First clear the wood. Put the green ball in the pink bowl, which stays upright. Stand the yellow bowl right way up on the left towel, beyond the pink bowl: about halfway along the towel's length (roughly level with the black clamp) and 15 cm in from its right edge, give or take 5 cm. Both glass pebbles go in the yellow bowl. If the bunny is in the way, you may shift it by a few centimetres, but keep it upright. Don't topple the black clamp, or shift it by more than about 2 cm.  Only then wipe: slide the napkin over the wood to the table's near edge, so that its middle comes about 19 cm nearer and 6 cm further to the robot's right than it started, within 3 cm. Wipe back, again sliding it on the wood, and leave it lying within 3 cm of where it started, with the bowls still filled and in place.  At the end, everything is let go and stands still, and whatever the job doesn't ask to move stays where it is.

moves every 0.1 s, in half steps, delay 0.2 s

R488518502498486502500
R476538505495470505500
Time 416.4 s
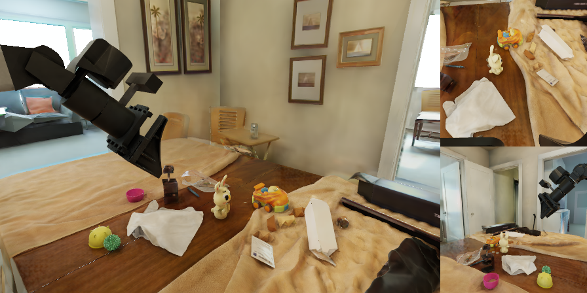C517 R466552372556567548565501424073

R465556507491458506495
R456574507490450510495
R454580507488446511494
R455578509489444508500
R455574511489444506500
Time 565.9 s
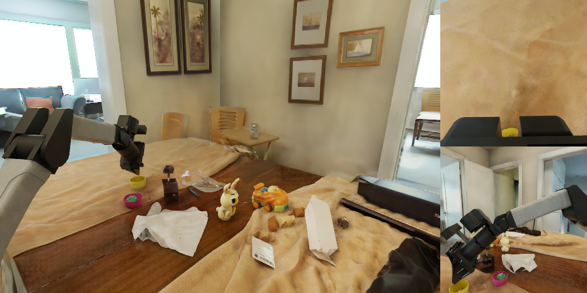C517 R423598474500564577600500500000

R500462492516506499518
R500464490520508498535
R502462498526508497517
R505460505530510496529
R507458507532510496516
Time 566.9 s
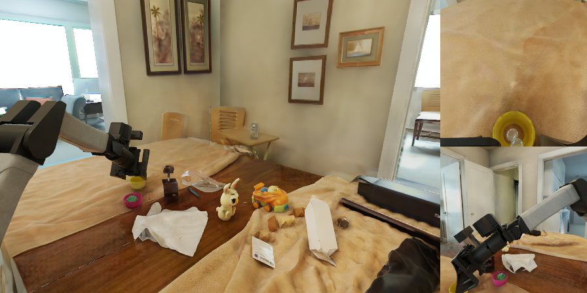C517 R422600469505557582600500494075

R506456509518504496500
R503462505514502497500
R503466504512502498500
R503470504510502498500
R503478504508502498500
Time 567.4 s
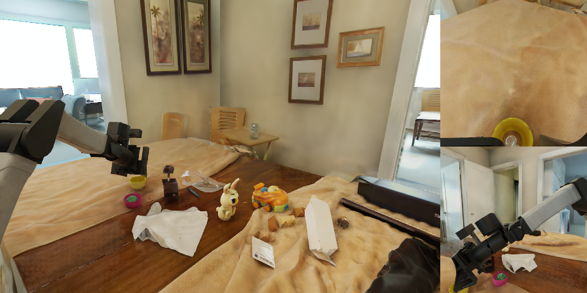C517 R423597470507552585600500492073

R500490502
R500504498
R499510496
R499510496
R500508498
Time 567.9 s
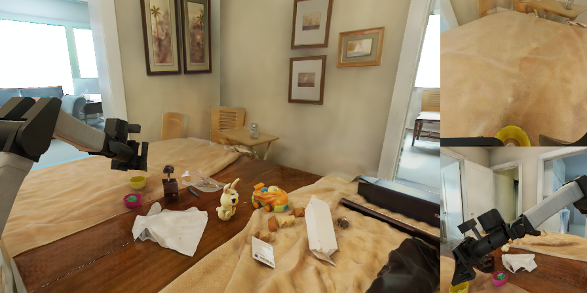C517 R423592471508547588600499491073

R500506498
R500506498
R500506498
R500506498
R500506498
R500506498
R501518506
R504530511500500500500
R505540515
R505552517
R505566515
R504574511
R504574509
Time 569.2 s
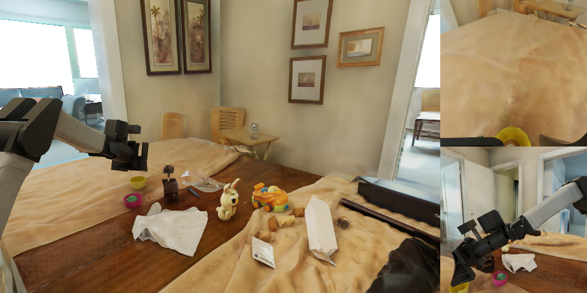C517 R423593472508546588600499491073

R504574507
R503564505
R503554504
R503544504
R503538504
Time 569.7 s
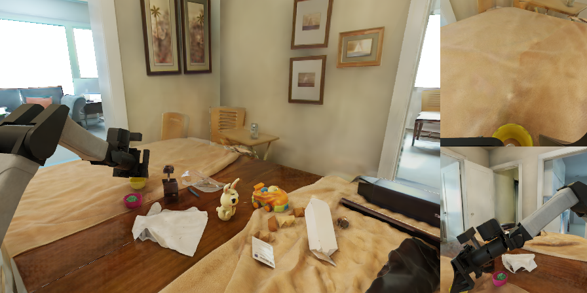C517 R423600473508546588600499491073

R503540504
R502538502
R502528498498500500460
R502510500500500500460
R502496502502500500460
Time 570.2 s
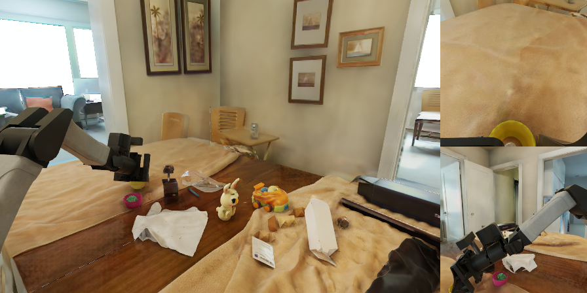C517 R423605473508547588600499491067

R502494502502498500460
R502496502502498500460
R500494502502498500460
R498482500
R500472500
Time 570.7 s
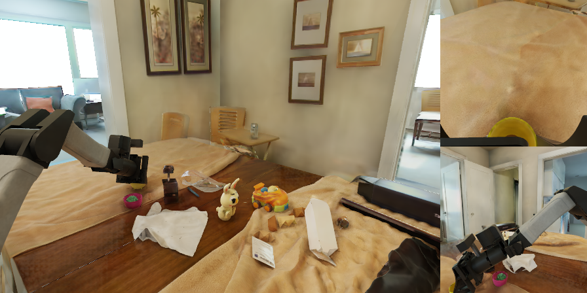C517 R423606473508547588600499491056

R501464504
R503454505
R507456517500500500490
R512456528
R516464538500502500490
R519488535
R521518524490504502490
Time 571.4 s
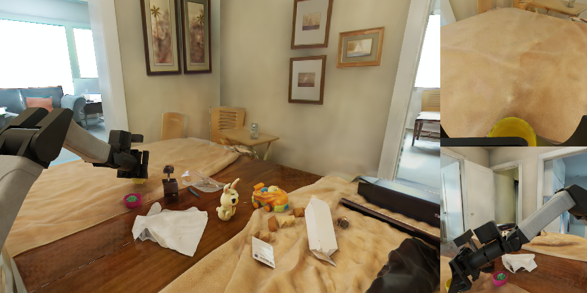C517 R424600477508544589600499491056

R522530518486504503490
R526528519486506503490
R529516523488506502490
R531506524492506502490
R531504524492506502490
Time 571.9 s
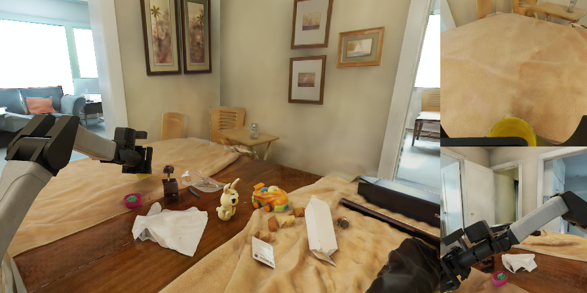C517 R425600485508543590600499491056

R531506522492508502490
R531512520490508502490
R526516509488506502490
R522516498488506502490
R518516488488506502490
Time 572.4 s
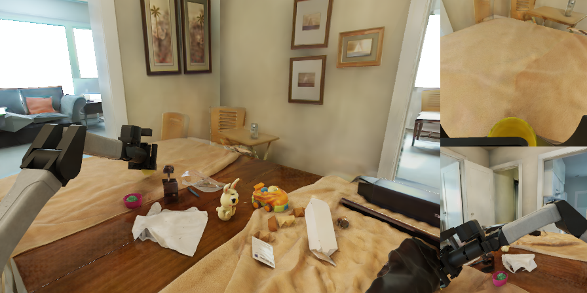C517 R428599493510542590599499490056

R518518486490506502490
R516520491492504502490
R516524491492504502490
R516530491492504502490
R516528491492504502490
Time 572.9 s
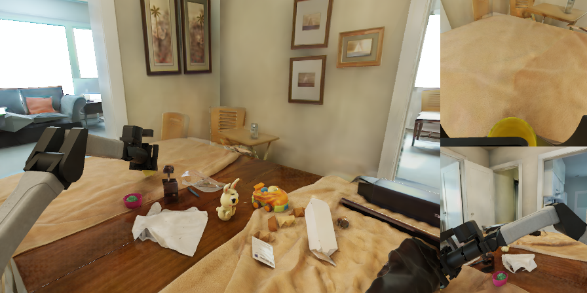C517 R429600493510543590599499489056

R516530491492504502490
R516530491494504501490
R516526491494504501490
R517524493494504501490
R517518495496504501490
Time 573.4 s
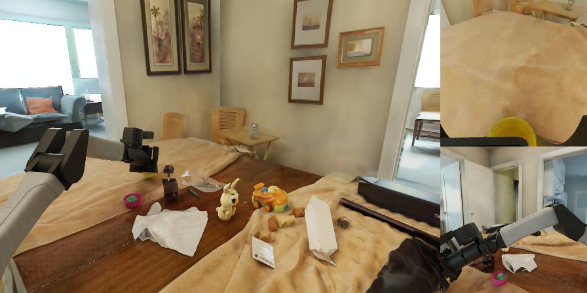C517 R429603492510545589599499489056

R517516495496504501490
R517512495
R517512495
R515510495
R511508496
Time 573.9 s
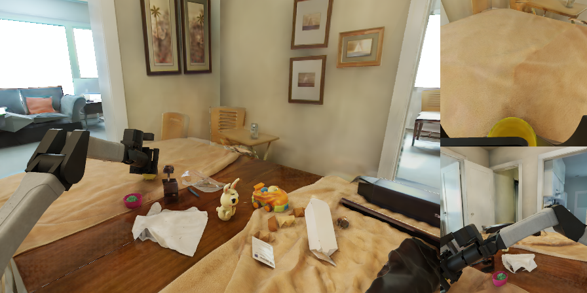C517 R429604492510546588599499489056

R504506497
hold
R496500499
R494500499
R494500499
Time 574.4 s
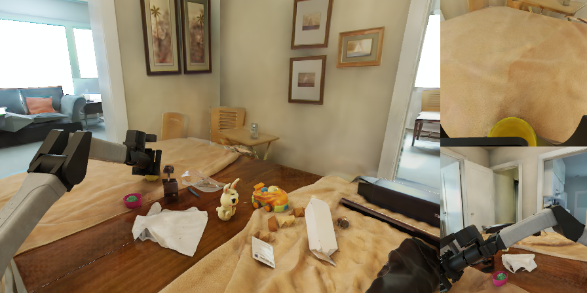C517 R431606491512546588599499487056

R494500499
R496500499
R496500499
R496500499
R496500499
R498502498
R498504498
R500504498500500500519
R500504498500500500519
R500504498500500500518
R500504498
R500504498
hold
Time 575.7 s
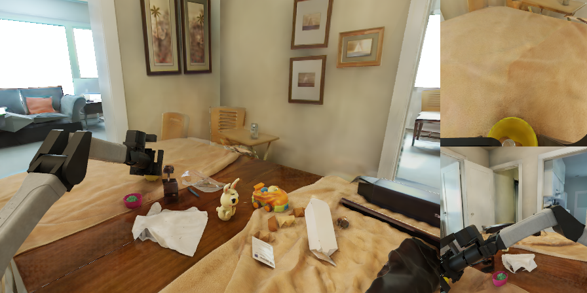C517 R431606491512546588599499487075

hold
R501494504
R501474504
R501456504
R501438504504500501500
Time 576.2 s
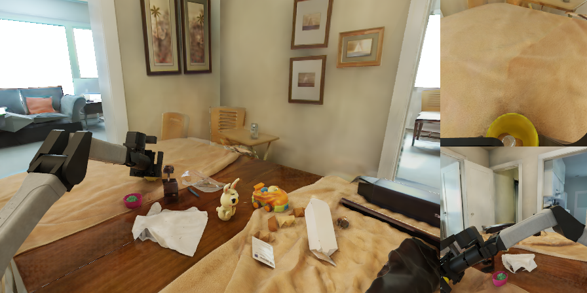C517 R431607491512547587599499487074

R501420504
R499396504508500500500
R497378505510500498500
R498364502512500498500
R500344502514500497500
R500354502514500497500
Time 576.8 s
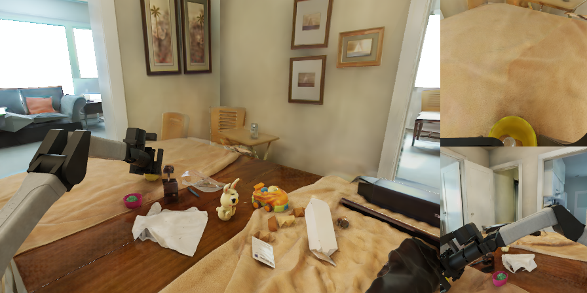C517 R431604491512549586599499487074

R500348500514500497500
R499354496512500498500
R500366482508500498500
R498378468
R497406444498500500500
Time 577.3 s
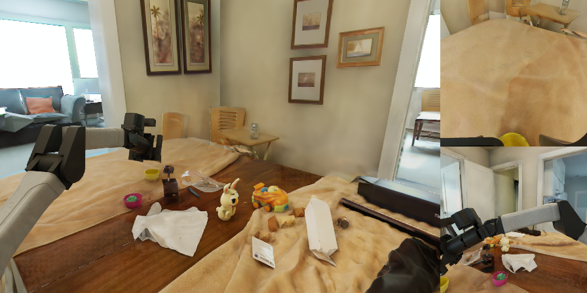C517 R432589492512545588599499487074

R496426429494500501500
R496444419490500502500
R498452421490500502500
R502454420490500502500
R506452419492502500500
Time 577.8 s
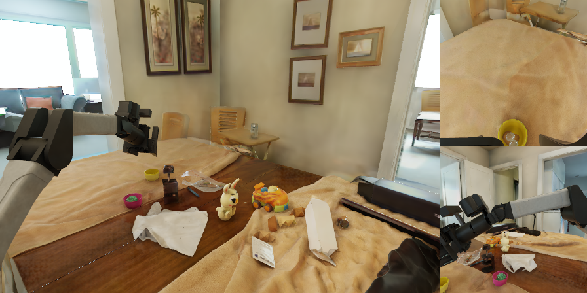C517 R430581484512549587599499487074

R508452417492502500500
R510450416492502500500
R508452417492502500500
R508456417492500500500
R507460415490500500500
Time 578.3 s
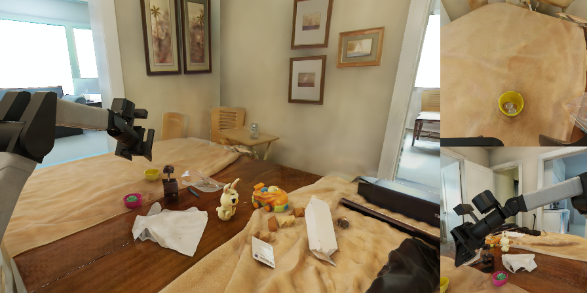C517 R429581468512558581599500486074

R507464413490500500500
R507466413488500500500
R507468411488500500500
R507468413488500500500
R504470409488498500500
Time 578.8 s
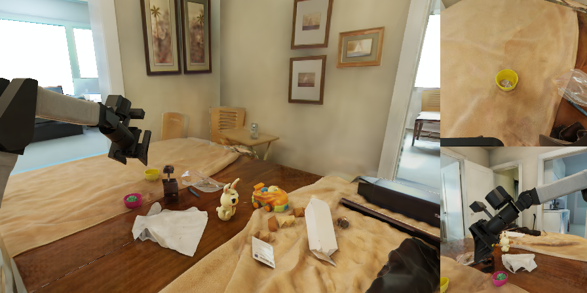C517 R429579453512564576599500484074

R504474416488498500500
R502480420490496500500
R500492437492496500500
R500506449494496499500
R500516467
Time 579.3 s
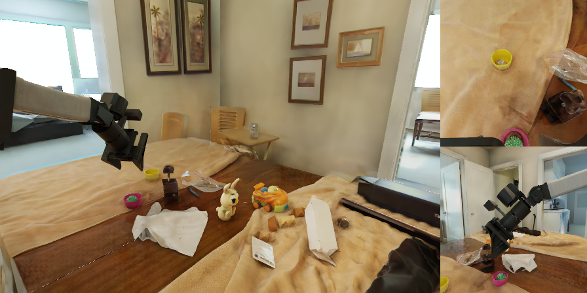C517 R430579439513570570598500482074

R502522481
R505514495507496496500
R508502509513496495500
R509492516515496495500
R510480520515496495500
